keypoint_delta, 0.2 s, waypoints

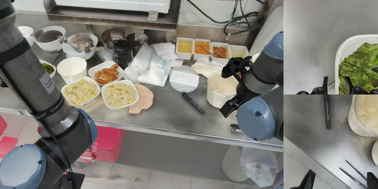R 309 567 431, -1 98 19, 86 -9 50, 87. L -559 667 686, 22 92 33, 50 -40 77, 31. Camera 714, -1 75 66, 100 1 0

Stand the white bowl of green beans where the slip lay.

R500500500496500498504500502 L502505502484513476514489523
